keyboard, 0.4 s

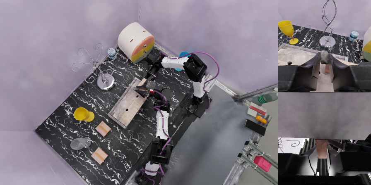R 41 870 326, -59 7 -80, 80 0 -60, 21. L -1 819 264, -94 -1 34, 34 -4 94, 22. Camera 1056, 1 96 28, 100 -1 0

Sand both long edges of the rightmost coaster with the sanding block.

R> x21 L> a1 r44 s3 i5 e4 l1 x22
